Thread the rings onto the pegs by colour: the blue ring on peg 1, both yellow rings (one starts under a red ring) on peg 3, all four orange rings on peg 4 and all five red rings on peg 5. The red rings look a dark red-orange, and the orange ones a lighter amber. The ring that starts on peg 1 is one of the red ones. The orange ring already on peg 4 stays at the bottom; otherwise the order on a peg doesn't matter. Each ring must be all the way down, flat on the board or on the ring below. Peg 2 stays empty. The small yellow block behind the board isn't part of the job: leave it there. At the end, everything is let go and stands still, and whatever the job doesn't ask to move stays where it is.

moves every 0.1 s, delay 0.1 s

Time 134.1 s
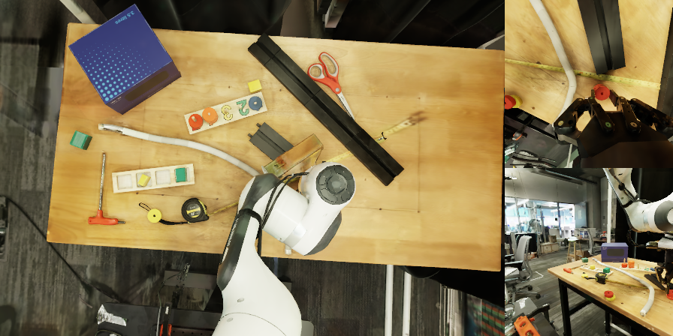C586 R531751259500600501584500555036e480620173

R473472512498485500490
R466476516498484500490
R463480518498483499490
R463482519498482499490
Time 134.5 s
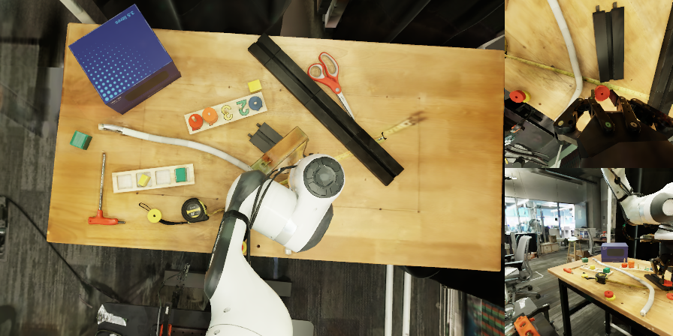C586 R523745263500600502575499566036e478618171

R461483521498481499490
R460483522497481500490
R462483522497481500490
R462484523497481499490
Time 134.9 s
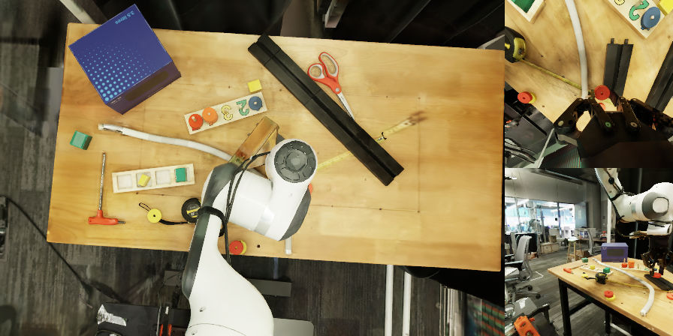C586 R513742269500600502563499578036e475618171

R462486524498481499490
R463489524498481499490
R462492525497481498490
R462494526497481498490
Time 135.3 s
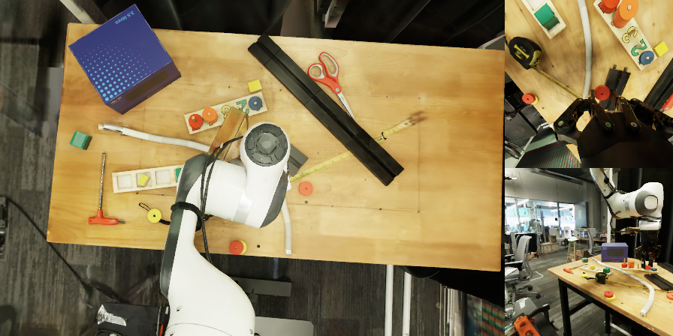C586 R499738276499600502544498590036e472618172

R464496527497481498490
R463497528497481498490
R463498528497481498490
R464498528497481498490
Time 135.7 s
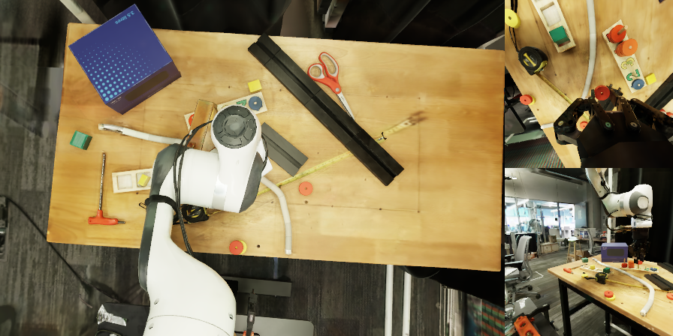C586 R487736283499600502526498597036e470620175

R463499529498481498490
R463499530498481498490
R464500529498482498490
R466502527497482498490
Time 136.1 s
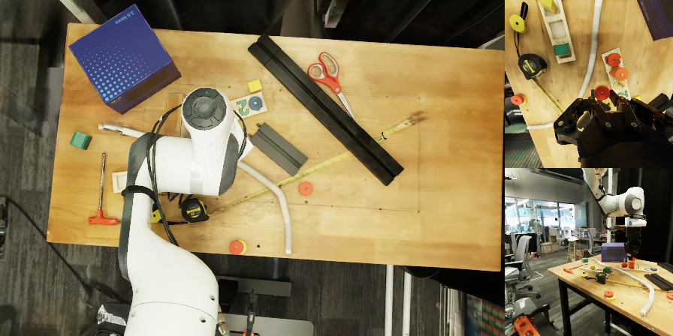C586 R476735290498600502509498600036e468623178

R471503524497484497490
R477504521497486497490
R482504518498488497490
R485503515498490498490
